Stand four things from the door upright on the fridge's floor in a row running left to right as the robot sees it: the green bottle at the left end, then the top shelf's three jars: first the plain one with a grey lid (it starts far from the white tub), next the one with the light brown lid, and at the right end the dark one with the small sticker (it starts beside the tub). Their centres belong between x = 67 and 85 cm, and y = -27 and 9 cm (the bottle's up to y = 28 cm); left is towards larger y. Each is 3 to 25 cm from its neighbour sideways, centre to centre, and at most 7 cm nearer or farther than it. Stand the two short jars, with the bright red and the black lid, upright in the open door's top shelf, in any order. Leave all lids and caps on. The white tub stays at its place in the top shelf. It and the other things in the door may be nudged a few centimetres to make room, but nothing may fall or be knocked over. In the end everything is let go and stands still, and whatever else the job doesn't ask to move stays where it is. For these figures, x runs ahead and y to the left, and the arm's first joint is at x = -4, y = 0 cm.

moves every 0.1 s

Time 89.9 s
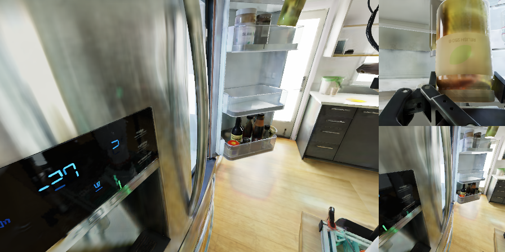C526 R592459417438540567426498433069e642516287

R479542476498501496490
R484535479499502496490
R483536480499502496490
R481538480499502495490
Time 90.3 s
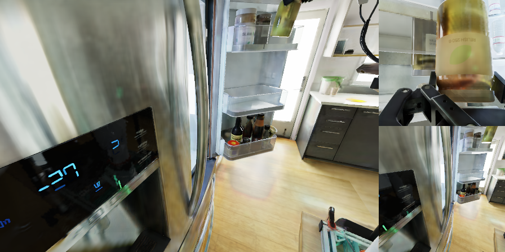C526 R585468412437544564427498431069e643517281

R478541480499502495490
R483535484499502495490
R482536485500502496490
R482537486500502496490
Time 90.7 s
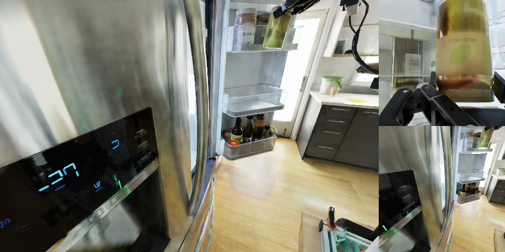C526 R577477409437548561429497430069e643518277

R479540487500502495490
R484533488500502495490
R482534489501502495490
R481534490501502496490
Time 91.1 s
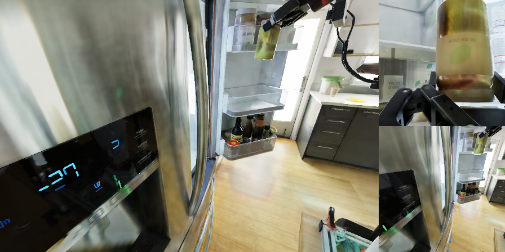C526 R569487408437551559430497429069e643519275

R478538490501502496490
R483532490501503496490
R482532491502502496490
R481533492502502496490
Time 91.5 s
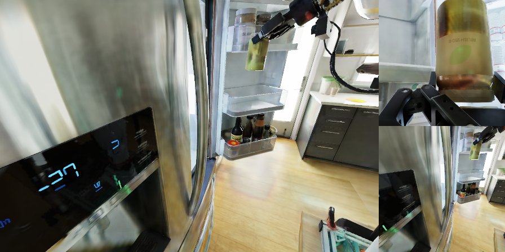C526 R561496407438554557431496428069e642519274

R478536493502502495490
R483530492502502496490
R480530494502501496490
R479531496502501496490
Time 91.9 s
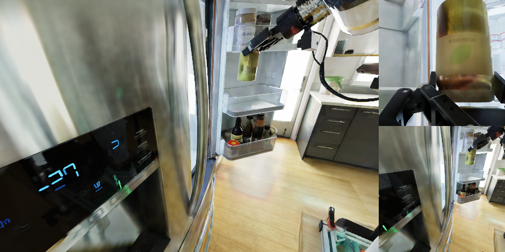C526 R554505407439556556431496428069e641519274

R475534498502501496490
R479528499502501496490
R475529501503501496490
R473530503503500496490
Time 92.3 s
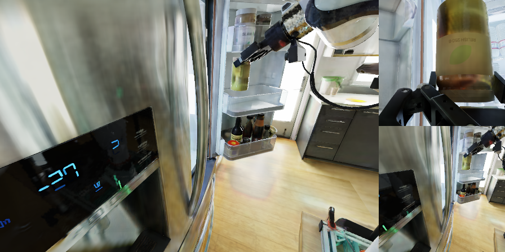C526 R547514407440558555431496428069e640519274

R470533504503500497490
R475527503503500497490
R474528504502500497490
R473528504502500497490
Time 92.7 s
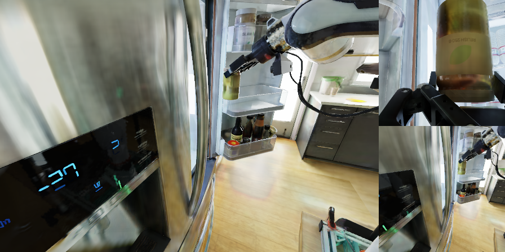C526 R540524409440559554431496428069e638518277

R470531505503500497490
R475525503503500497490
R474527504503499497490
R473528504503499497490
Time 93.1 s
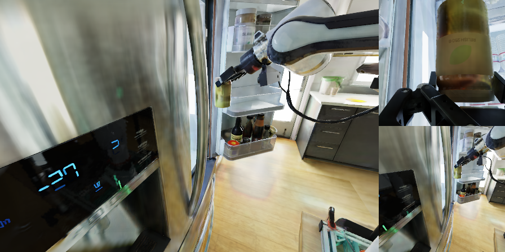C526 R532533412440561553431496427069e635517282

R470530505504499497490
R474524503504499497490
R473526503504499497490
R472527504504499497490
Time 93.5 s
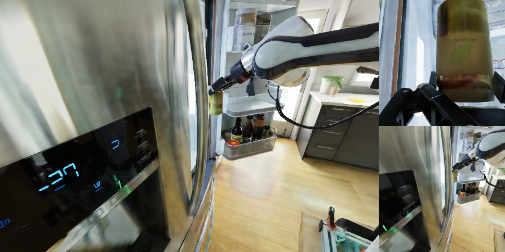C526 R525542415440561552432496427069e632516287

R470530505504499497490
R474524502504499497490
R473526503504499497490
R472527503504498497490
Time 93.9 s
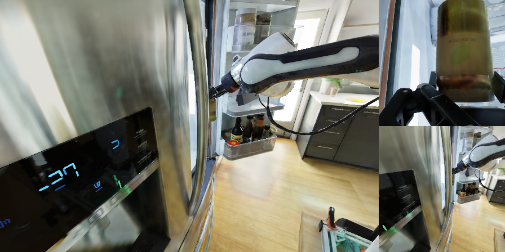C526 R518551418441562551432496427069e628515294

R469529504505498498490
R473523502505498498490
R472525503505498498490
R470526502505497498490
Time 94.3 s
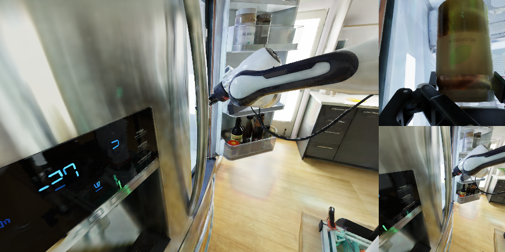C526 R512561421441563551432496427069e624515300

R467528503505497498490
R471521501505497498490
R469523502505497499490
R468523503505497499490
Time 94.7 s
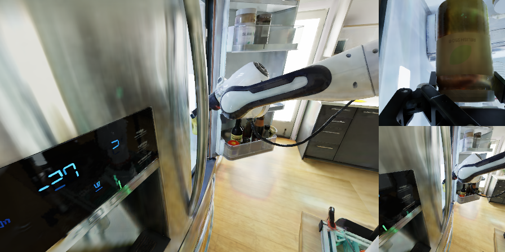C526 R507571424442563551432497427069e619516307

R465526504505496500490
R469520501505496500490
R468522502505496500490
R467524501505496499490
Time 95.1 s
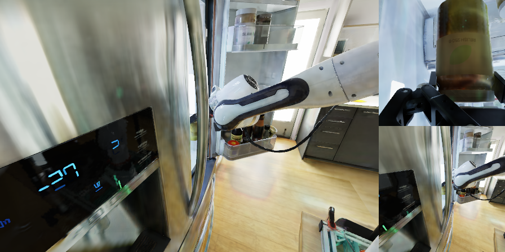C526 R501581427441563551432497427069e615518315

R464527501505495500490
R468520498505495500490
R468523499505495501490
R468525499506495501490
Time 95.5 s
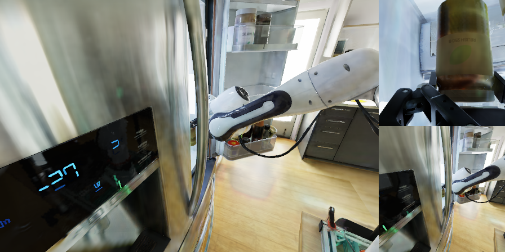C526 R496591430441562551433496426069e610522323

R467529499506495501490
R470522496506495500490
R470525495506494501490
R470526494506494501490
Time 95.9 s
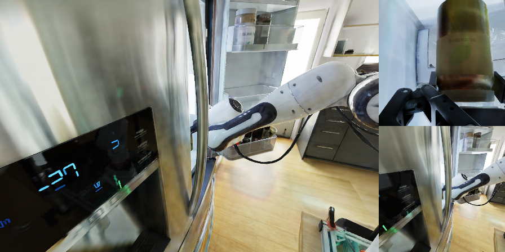C526 R491602432440561551433496426069e605526330

R469530494506493501490
R473522493506493501490
R473524492507493501490
R473525490507492502490
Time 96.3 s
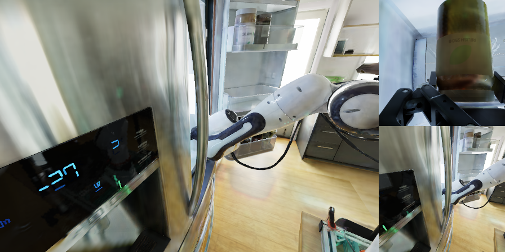C526 R488613434439560551434496425069e601532337

R474524488507491502490
R475524486507491502490
R477520485506491502490
R480515485506491501490
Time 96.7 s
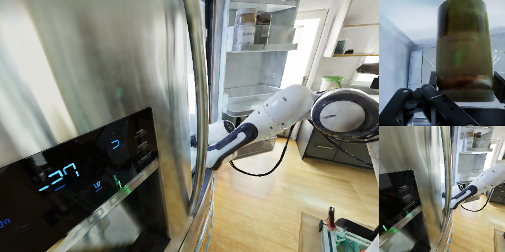C526 R485624434437559551435496424069e597537342

R482504485506491501490
R483500485506491501490
R483497484506491501490
R484498484506491501490
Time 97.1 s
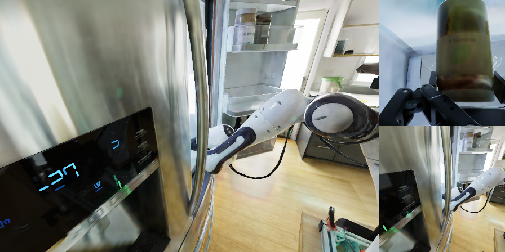C526 R485628435436558550437496423069e597540346

R484499483506491501490
R484499483506492501490
R483499482506492500490
R483501482505492500490
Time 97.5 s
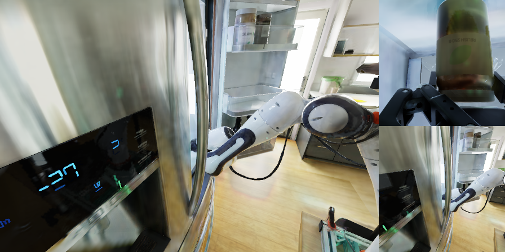C526 R485630435435557550437496422069e597541347

R484502481505492499490
R484502480505492499490
R484502480505492499490
R484502480504492499490
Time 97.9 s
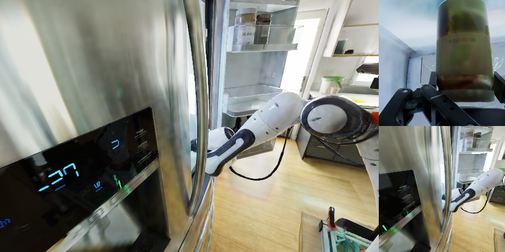C526 R485630436434556551437496422069e596542348

R484502479504492498490
R484502479504492498490
R486502481503493499490
R489501484502495499490
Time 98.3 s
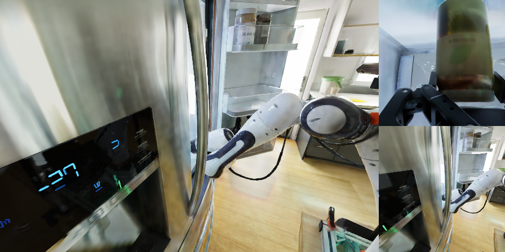C526 R482630432432555549441499419069e596542348

R495501490
R500501495
R503501498
R504501500
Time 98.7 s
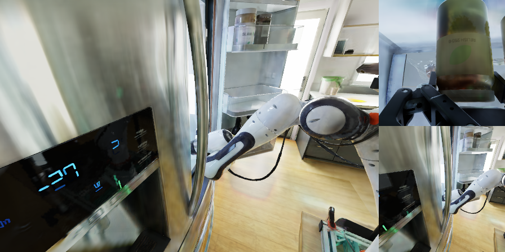C526 R480630430431554548443500418069e595542347

R504501500
R504501500500500499514
R504501500500500499513
R504501500500500499513
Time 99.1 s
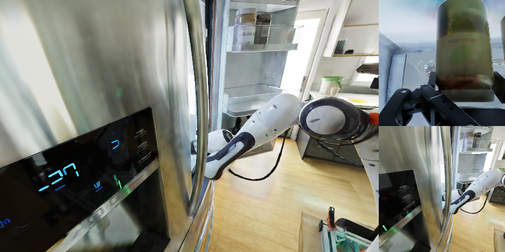C526 R480630430431555548443500418077e595542347

R504501500500500500510
R503499501
R503497502
R502496502
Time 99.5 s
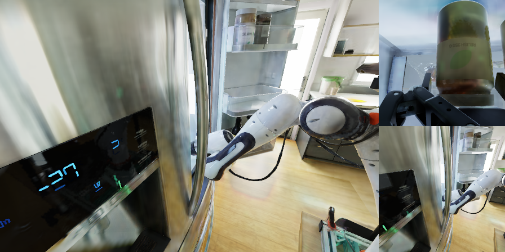C526 R481631430431555548443500418082e596542348

R501497501
R500497500
R499498499
R499498498
R499498498
R500499499
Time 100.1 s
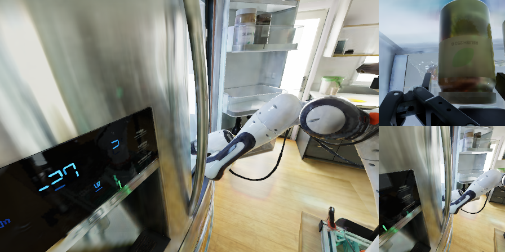C526 R481631430431554548443500418082e596542348

hold
hold
hold
hold
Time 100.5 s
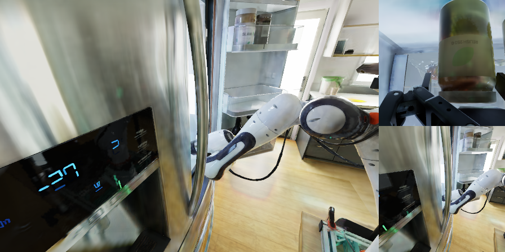C526 R481630431431554548443500418082e596542347

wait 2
R508489492498504498500
R517478485498507497500
R523471479495507494500
R527468473492506490500
